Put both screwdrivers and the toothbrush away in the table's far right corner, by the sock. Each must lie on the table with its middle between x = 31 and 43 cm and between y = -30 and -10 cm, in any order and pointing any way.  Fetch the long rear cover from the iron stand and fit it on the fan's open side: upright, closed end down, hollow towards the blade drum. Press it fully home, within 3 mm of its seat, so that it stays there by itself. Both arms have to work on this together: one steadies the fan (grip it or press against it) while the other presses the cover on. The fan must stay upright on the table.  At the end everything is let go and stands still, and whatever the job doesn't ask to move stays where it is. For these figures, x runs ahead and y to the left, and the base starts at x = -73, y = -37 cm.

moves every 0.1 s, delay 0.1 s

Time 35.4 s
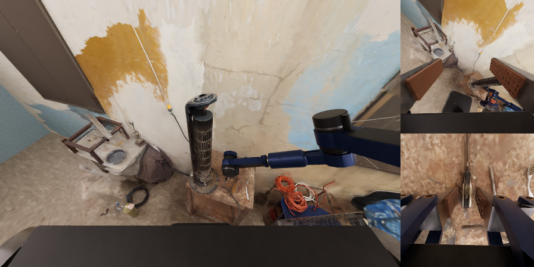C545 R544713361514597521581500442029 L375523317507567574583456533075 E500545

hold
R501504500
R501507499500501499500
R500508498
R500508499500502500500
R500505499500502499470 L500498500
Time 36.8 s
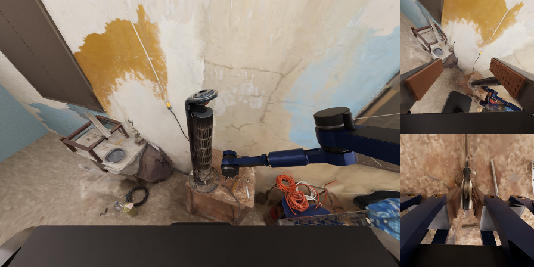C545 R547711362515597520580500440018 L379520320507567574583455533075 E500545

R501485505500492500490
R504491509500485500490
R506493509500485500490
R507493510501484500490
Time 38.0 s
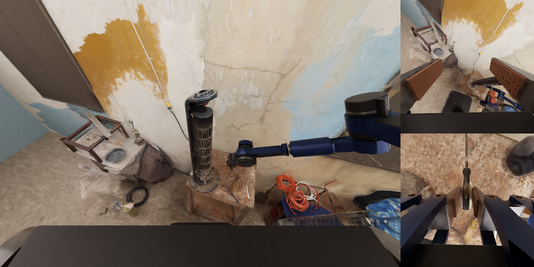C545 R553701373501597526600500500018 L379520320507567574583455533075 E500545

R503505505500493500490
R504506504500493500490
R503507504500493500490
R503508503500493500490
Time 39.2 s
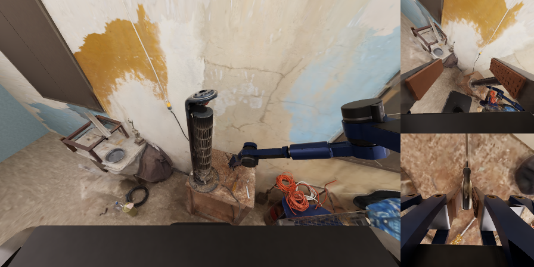C545 R556710377495597526598500521017 L379520320507567574583455533075 E500545

R500505499500500500514
R500501500500500500513
R500501500500500500511
hold
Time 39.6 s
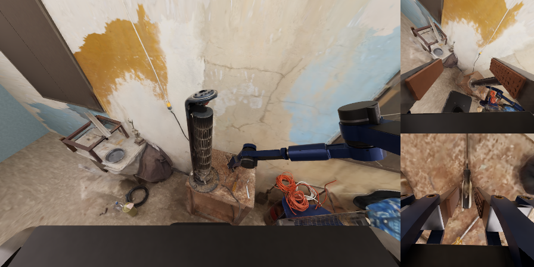C545 R556712377495597526598500521027 L379520320507567574583455533075 E500545

hold
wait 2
R500489500
R500478500
R500467502500500500506
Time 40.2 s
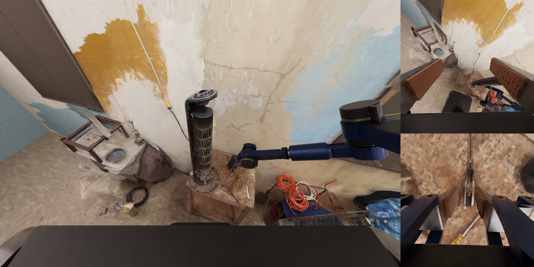C545 R555710376494597525598500522028 L379520320507567574583455533075 E500545

R500459501500500500506
R500475502
R500494502
hold
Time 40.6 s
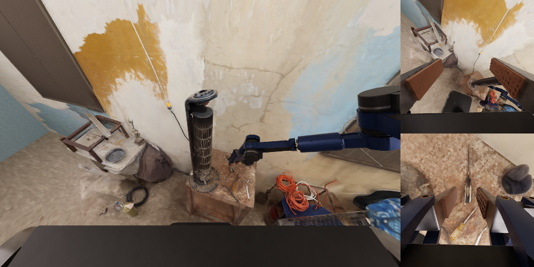C545 R555697377494596526598500522033 L379520320507567574583455533075 E500545

hold
R500501499
R501503493499503500500
R501506485499506499500
R500508479499508498500
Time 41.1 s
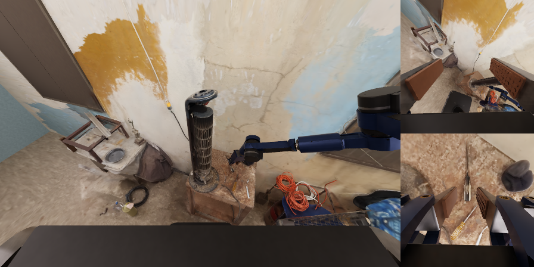C545 R556698375496597525598499518033 L379520320507567574583455533075 E500545

R499508475499510498500
R499508472500512498500
R499507471501513498500
R498505471501513499500
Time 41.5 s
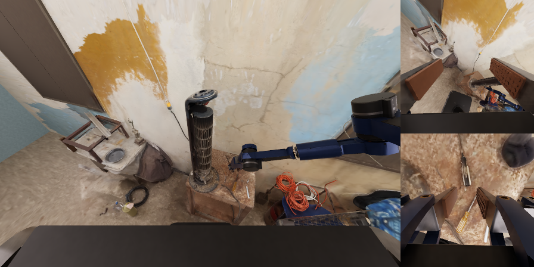C545 R557701364504597525600496500033 L379520320507567574583455533075 E500545

R497504471502514499500
R496502472503514499500
R495500475504513501500
R495498478504512501500
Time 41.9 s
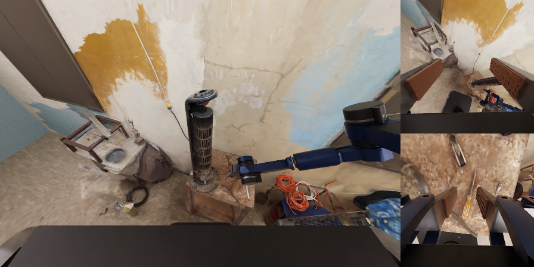C545 R556702353511596527597496477033 L379520320507567574583455533075 E500545

R496498482504511501500
R495497485503509502500
R497498489502506501500
R498499494502504501500
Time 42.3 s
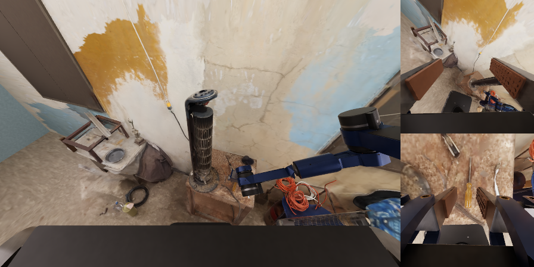C545 R554701345514594531592499462033 L379520320507567574583455533075 E500545

R498500497
hold
hold
hold
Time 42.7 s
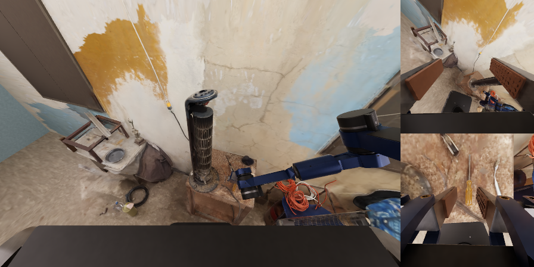C545 R554701344514594531592500460033 L379520320507567574583455533075 E500545

hold
R501508501501500499500
R502525500505501498500
R502536496507502497500
R501530491504501498500
R499514493
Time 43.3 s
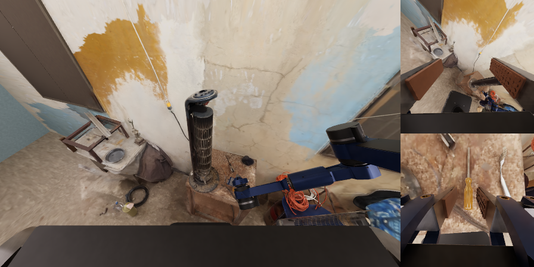C545 R554711344517591538591500458033 L379520320507567574583455533075 E500545

R500504497
hold
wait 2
R500502502
R501504504500501499500
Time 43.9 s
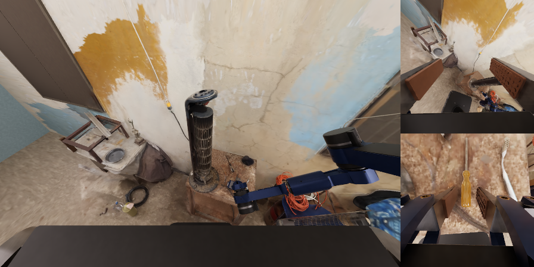C545 R555713343518591538591500458033 L379520320507567574583455533075 E500545

R501502502500500499466
R499500500500500500466
R500501500500500500479
R500501500500500500483
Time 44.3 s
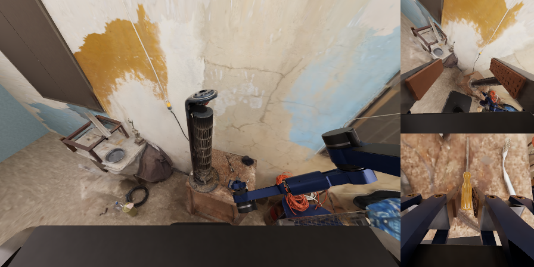C545 R555714344518591538591499458017 L379520320507567574583455533075 E500545

R500500500500500500483
R500500500500500500483
R500496500
R500490500
R500484500
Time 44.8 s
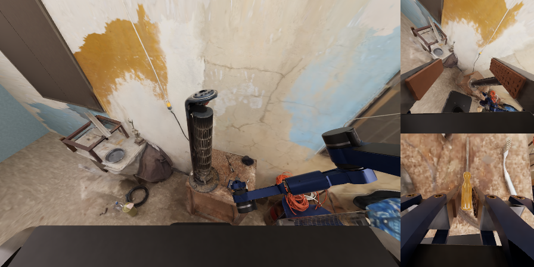C545 R554712343518591538591500458017 L379520320507567574583455533075 E500545

R500481501
R507479512500492500490
R515478523500485500490
R520478527501485500490
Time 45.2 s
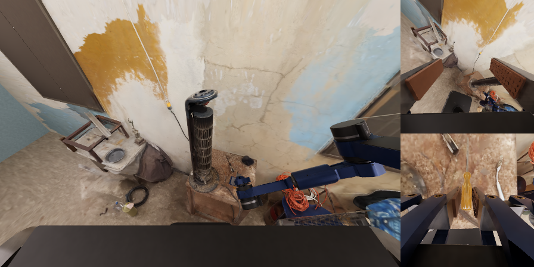C545 R556704346514591539594500466017 L379520320507567574583455532075 E500545

R521478527501484500490
R521478527500484499490
R521478527500485499490
R515488520501491500490
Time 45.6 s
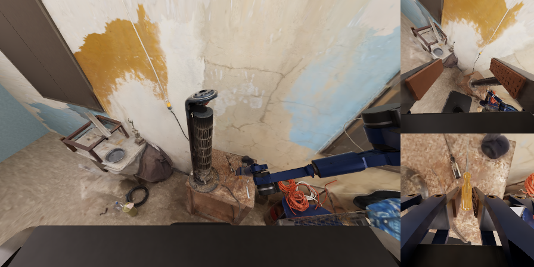C545 R563695357504591542600499491017 L379520320507567574583455532075 E500545

R511498512501496500490
R507502508500496500490
R507503509500497500490
R507503509500497500490
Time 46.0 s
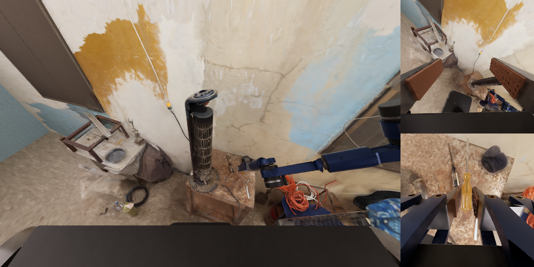C545 R566693363500590543600500501017 L379520320507567574583455532075 E500545

R506502508500496500490
R506504507500496500490
R507506507500497500490
R507506507500497499490
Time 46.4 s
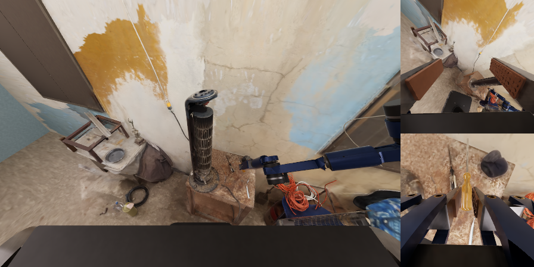C545 R569694366497590542600500507017 L379520320507567574583455532075 E500545

R506506507500497499490
R505507507500497500490
R505507507500496500490
R505508506500496500490
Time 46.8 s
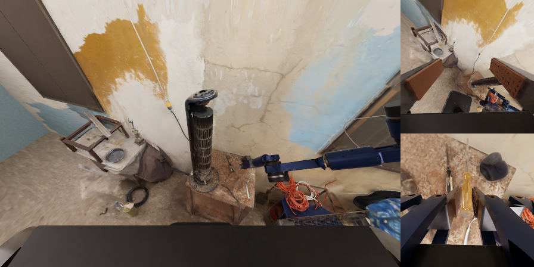C545 R571697369495590542599500512017 L379520320507567574583455532075 E500545

R504509505500497500490
R504510504500497500490
R504510504500496500490
R504509504500496500490
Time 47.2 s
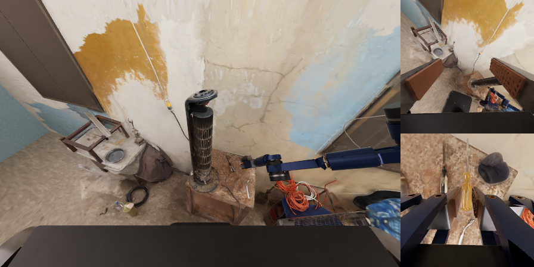C545 R573700372493590542598500517017 L379520320507567574583455532075 E500545

R504509504500497500490
R503510503
R502511502
R501512501
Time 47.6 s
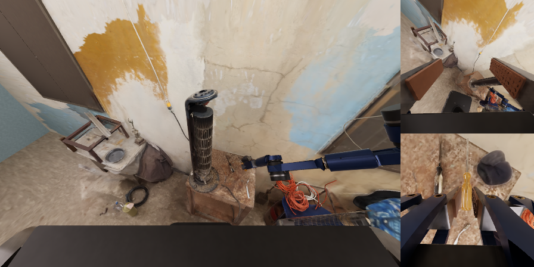C545 R575704373491590542598500521017 L379520320507567574583455532075 E500545

R501512501
R501511501
R501511501
R501510501
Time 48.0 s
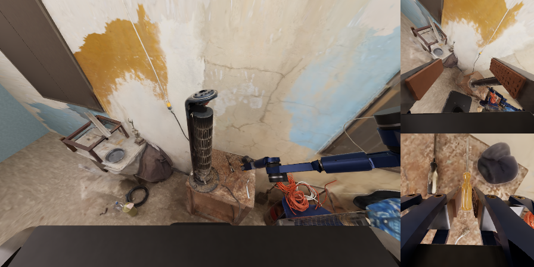C545 R575709374491590542598500521017 L379520320507567574583455532075 E500545

R500510500
R500506499500500500514
R500502499500500500512
R500500500500500500511
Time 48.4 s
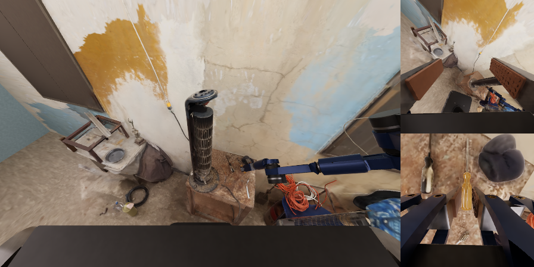C545 R575712374491590542598500521022 L379520320507567574583455532075 E500545

hold
hold
hold
hold
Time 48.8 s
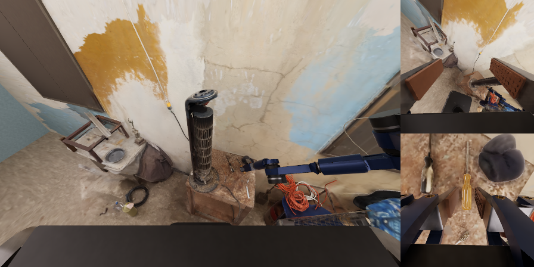C545 R575712374491590542598500521028 L379520320507567574583455532075 E500545

R500490500
R500479500
R500466502
R501458501
R501475502
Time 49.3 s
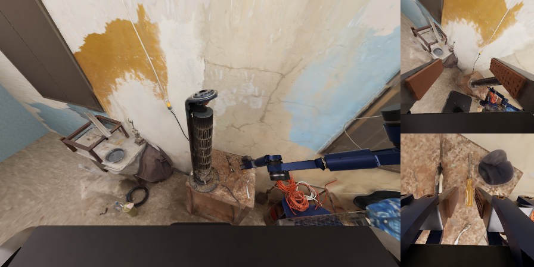C545 R574702373491591541598500521028 L379520320507567574583455532075 E500545

R501494502
hold
hold
R499502493498502500500
R496507472495508500500
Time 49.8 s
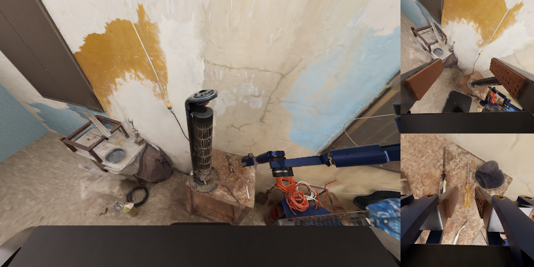C545 R575697374491591542598500520028 L379520320507567574583455532075 E500545

R493511450492514501500
R492511436490516501500
R494507435491516499500
R496503444493514499500
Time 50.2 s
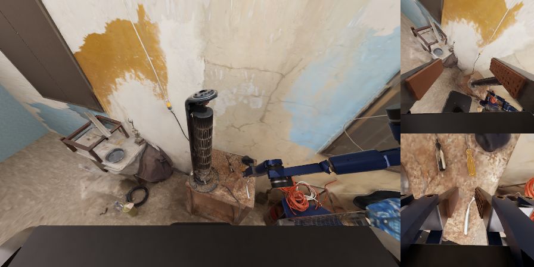C545 R574701352499595532600501498028 L379520320507567574583455532075 E500545

R496501464496509500500
R498501487498503500500
R499500498
hold
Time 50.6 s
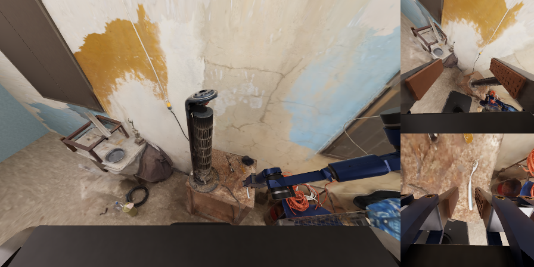C545 R572702339503597526599500487028 L379520320507567574583455532075 E500545

hold
hold
R501513500
R504537498500499500500
R506541495
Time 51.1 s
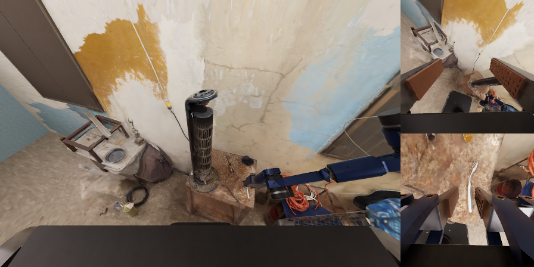C545 R573706340503596526599500487028 L379520320507567574583455532075 E500545

R503521494
R500504498
hold
hold
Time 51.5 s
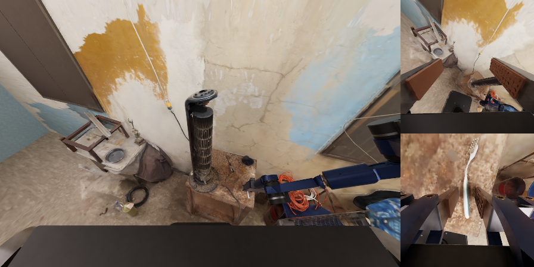C545 R574714338503597526599500488028 L379520320507567574583455532075 E500545

hold
R500501499500499500500
R499501498500498500500
R499501499500499499472
R499501499500499500472
R499500500500499500484
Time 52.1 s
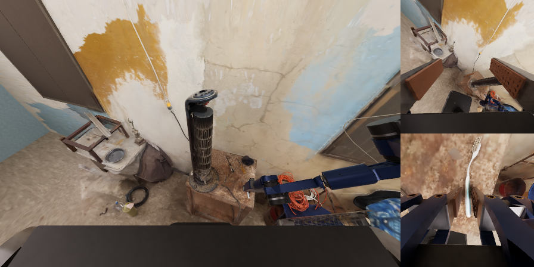C545 R573714338503597526599500489012 L379520320507567574583455532075 E500545

R501500500500500500493
R499500500500500500493
R500500500500500500493
R499495500
R501491500
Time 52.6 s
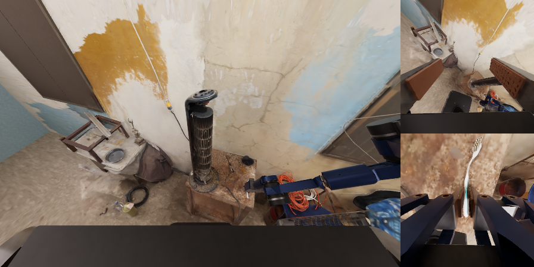C545 R573714337502597526600500490008 L379520320507567574583455532075 E500545

R500485500
R500480500
R497479514501495500493
R494479527501491500493
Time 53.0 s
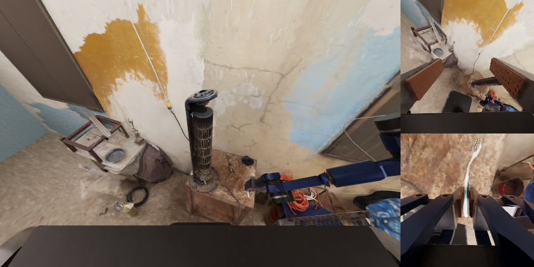C545 R572707338502597525600500492008 L379520320507567574583455532075 E500545

R493477532500490500493
R493477532500490500493
R494477532501491500493
R493477531501490500493
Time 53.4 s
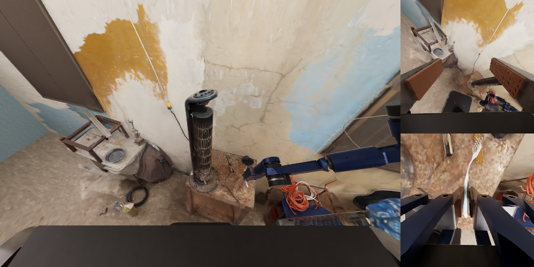C545 R570698350498597525600500508008 L379520320507567574583455532075 E500545

R495488523500494500493
R497498516500498500493
R497501512
R497501512500498500493
